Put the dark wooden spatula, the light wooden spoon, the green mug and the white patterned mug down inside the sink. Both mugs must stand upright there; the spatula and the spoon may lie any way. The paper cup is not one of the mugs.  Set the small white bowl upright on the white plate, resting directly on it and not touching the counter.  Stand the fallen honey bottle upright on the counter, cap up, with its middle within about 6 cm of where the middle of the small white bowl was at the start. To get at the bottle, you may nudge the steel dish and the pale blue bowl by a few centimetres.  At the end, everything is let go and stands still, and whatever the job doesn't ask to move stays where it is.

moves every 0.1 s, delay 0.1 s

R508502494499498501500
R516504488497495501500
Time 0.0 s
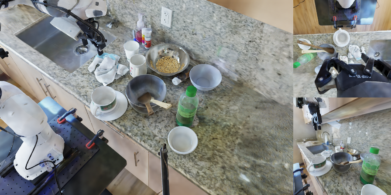C554 R443670438504600498424505565089e368592345

R533506477494490503500
R548508467490485504500
R563509457486480505461
R573508453483476507461
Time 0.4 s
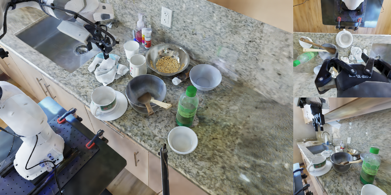C554 R452673430503600492416507555085e372590348

R578509451481472508465
R580510451479470509475
R579514450479470509485
R578517450478470510495
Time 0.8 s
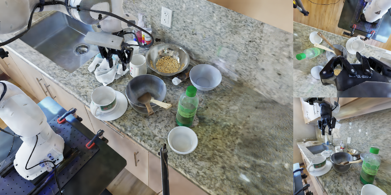C554 R476678414502596473403509524049e384587359

R573525449479471509500
R568532449480472509500
R555538457483476507500
R544541464487479506500
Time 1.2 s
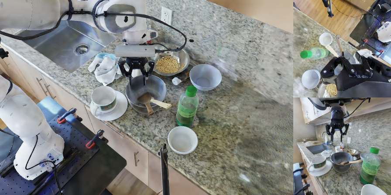C554 R492687401504590457400504499049e394587368

R530534475491486504500
R520527483495491502500
R512515489497494500500
R508506493499496499500
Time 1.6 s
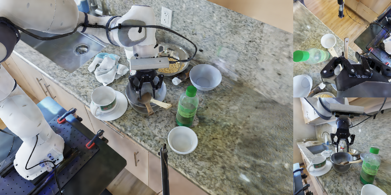C554 R498697396505587451401499489049e401588374

R507500495500497499500
R506498496
R506498495
R506498495
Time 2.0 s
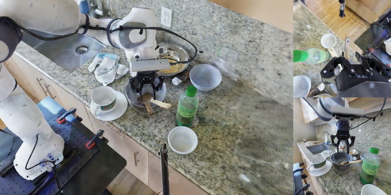C554 R499698396506587450401499488049e402588375

R505498496
R503498497
R501499499
hold
